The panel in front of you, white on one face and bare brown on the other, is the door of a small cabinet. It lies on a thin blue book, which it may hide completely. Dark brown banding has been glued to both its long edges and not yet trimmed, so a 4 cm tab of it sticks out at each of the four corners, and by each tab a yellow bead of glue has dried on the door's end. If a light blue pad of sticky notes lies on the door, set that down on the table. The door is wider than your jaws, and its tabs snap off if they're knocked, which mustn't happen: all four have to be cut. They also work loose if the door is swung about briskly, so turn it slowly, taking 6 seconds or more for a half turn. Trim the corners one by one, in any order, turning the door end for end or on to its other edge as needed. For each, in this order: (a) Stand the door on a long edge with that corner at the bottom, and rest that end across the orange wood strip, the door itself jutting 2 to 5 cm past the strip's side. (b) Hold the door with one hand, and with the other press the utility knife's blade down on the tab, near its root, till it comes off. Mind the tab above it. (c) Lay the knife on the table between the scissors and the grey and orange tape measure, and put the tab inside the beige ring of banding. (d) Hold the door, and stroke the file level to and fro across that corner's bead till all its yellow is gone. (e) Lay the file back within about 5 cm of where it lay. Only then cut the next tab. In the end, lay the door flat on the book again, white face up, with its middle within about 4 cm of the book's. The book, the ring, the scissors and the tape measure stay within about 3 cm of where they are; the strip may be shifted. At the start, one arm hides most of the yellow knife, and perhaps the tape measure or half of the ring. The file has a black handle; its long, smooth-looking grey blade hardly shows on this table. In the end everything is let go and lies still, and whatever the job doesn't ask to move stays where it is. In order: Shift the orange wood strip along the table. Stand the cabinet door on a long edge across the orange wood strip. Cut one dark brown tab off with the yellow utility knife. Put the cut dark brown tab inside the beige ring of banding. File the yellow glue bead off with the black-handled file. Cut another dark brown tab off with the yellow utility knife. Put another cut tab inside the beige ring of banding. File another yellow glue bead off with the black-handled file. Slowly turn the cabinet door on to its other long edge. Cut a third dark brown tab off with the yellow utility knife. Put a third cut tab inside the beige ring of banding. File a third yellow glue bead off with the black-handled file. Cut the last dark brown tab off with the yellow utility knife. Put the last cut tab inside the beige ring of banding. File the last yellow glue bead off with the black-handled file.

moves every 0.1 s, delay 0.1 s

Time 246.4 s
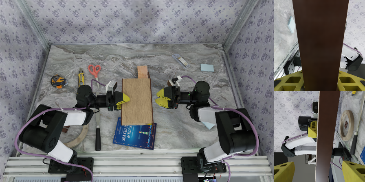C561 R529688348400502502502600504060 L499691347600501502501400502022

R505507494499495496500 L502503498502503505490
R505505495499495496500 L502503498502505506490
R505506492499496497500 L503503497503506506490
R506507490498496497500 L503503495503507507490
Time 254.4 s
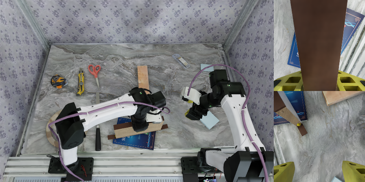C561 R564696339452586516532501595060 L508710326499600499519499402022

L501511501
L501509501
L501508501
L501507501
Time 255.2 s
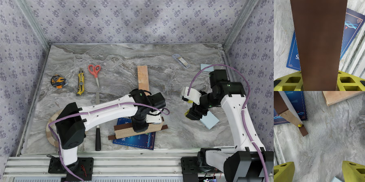C561 R564696339452586516532501595060 L508712326499600499519499402022

hold
hold
hold
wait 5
L500501499500501500539
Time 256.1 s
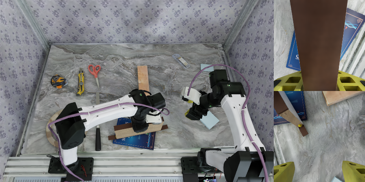C561 R564696339452586516532501595060 L508713326499600499519499402022

L500501499500501500539
L500500500500501500530
L500497500
L500497500
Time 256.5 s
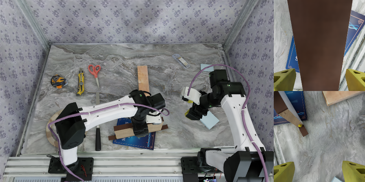C561 R564696339452586516532501595060 L508714326500600499519499402060

L500497500
L500497500
L500493500
L500490500
L500480500
L499472499
L497467498
L494467497
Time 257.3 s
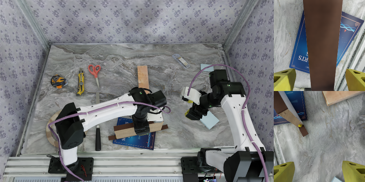C561 R564696339452586516532501595060 L511707327503600501518500402060

L491474496498500503500
L491481495498500504500
L491491495498500504500
L493495496498500504500
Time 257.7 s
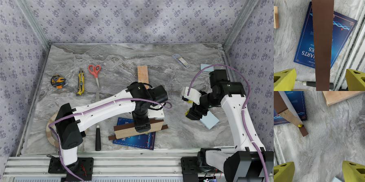C561 R564696339452586516532501595060 L510700327503600501518500402060

L494498497498500503500
L495498498
L497499498
L497499498
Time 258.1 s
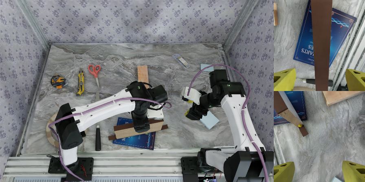C561 R564696339452586516532501595060 L509699326501600500518500402060

L498499499
hold
hold
hold
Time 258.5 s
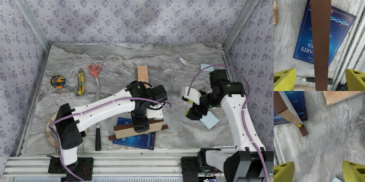C561 R564696339452586516532501595060 L509699326501600500518500402060

L500502499
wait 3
R496500499500499499500 L496501504500498500500
R492500498500498497500 L492501508500495500500
R482500495500495494500 L481500518500490500500
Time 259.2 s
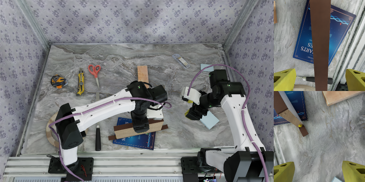C561 R562696339452586515531501595060 L508699326500600500518500402060

R476500493500494491500 L471500526500485500500
R482500496501496491500 L472499523500486500500
R484500498501498491500 L471495522501485499500
R483501499501498489500 L471491522502484497500
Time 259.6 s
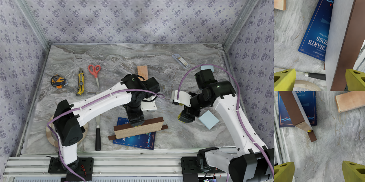C561 R554695336456589509522501598060 L501701335497600498531499405060

R480501498501496489500 L467490524502483497500
R476502498502495488500 L464490527503481497500
R476502499502496487500 L465490527503480497500
R476501499503496487500 L467491524503481497500
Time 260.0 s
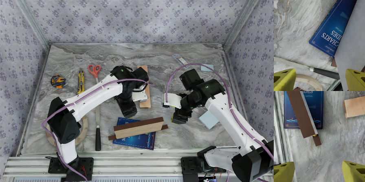C561 R544695333463593504511501599060 L491700344498600497546499411060

R474501499503496486500 L467491525503481497500
R472502497503496485500 L466492525503481497500
R472502496502495485500 L467491525503481498500
R473503494502495484500 L467491526503480498500
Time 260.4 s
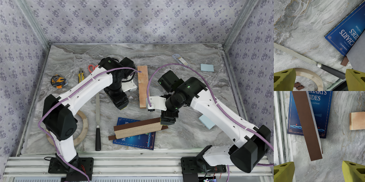C561 R531694331472596502500498600060 L481700353498600497562499421060

R474503494502494483500 L468490527503480498500
R476503492501494483500 L470490527503481498500
R478504493501494483500 L469493528502481498500
R482504493502494483500 L469498528501480499500
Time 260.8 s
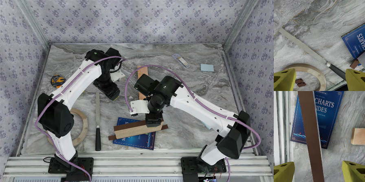C561 R519694329481598500491498600060 L472698362500600500573500432060

R485504493502494484500 L470501526500481500500
R491507494502495486500 L470505526500481500500
R497509496502497487500 L470508527500480500500
R502511497502497488500 L470510526500481499500
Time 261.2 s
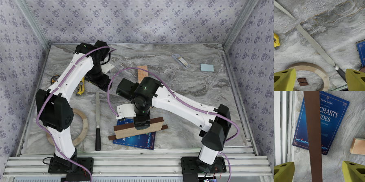C561 R510695327490599499483499599060 L462699371500600500584500446060

R505510499502498490500 L471515528500481499500
R507510500502499492500 L472518529501481499500
R508509501502500493500 L473520532503481499500
R509508502502500493500 L482514525504486499500
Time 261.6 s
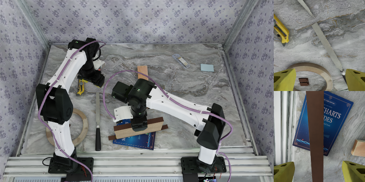C561 R509696326494600498481500598060 L452704378499600497592499461060

R509508502502500493500 L482514527505486499500
R509508501502500493500 L481515530505485499500
R508508501502500493500 L475520535505482499500
R508508501502500493500 L479517528505485499500
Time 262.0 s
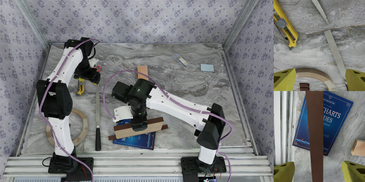C561 R509696326494600499481500598060 L446709384499600497596500472060

R508507501501500494500 L479517528505484499500
R508505500501500495500 L479516530505484499500
R506503499500500497500 L476519534505482499500
R505503498 L479517527504485499500
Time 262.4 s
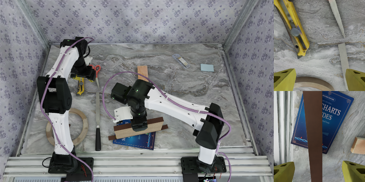C561 R510698327498600500481499598060 L439715391500600497599500485060

R503502498 L482515523504486499500
L485511522504488499500
L486510524505488499500
L486511521504488499500
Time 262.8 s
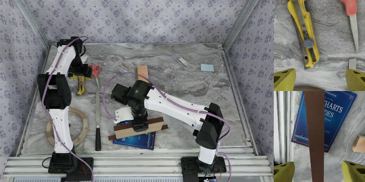C561 R511699326500600500481500598060 L433720397500600498600500496060

L488510517503489499500
L490507515503491499500
L492506513503492499500
L492506511503492499500
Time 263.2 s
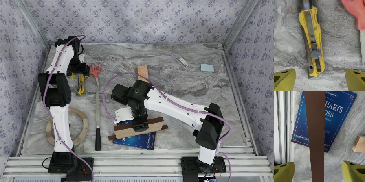C561 R511699326500600500481500598060 L430723401500600498600500502060

L492506511503492499500
L492506512503492499500
L493506512503493499500
L495504510503494499500
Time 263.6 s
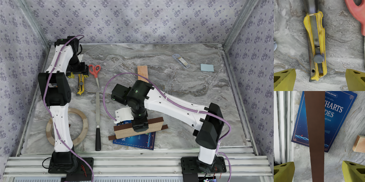C561 R511699326500600500481500598060 L428725402500600499600500506060

L496503508503495499500
L497502507503495499500
L497501507503495499500
L497501507503495499500
L497501507503496499500
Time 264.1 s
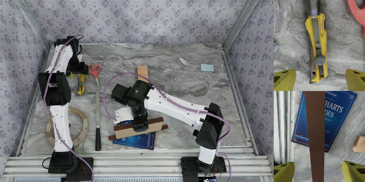C561 R511699326500600500481500598060 L428725403500600499600500507060

L497501507503496499500
L499501505502498499500
L501501503
L502501502
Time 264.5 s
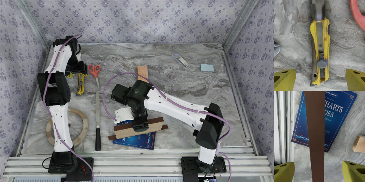C561 R511699326500600500481500598060 L427725404500600501599500511060

L502501501
hold
hold
hold
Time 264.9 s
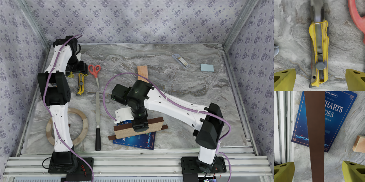C561 R511699326500600500481500598060 L427726404501600501599499511060

R500500500
R500502500
R500507499
R498512499
R497516500
R494519501502499502500
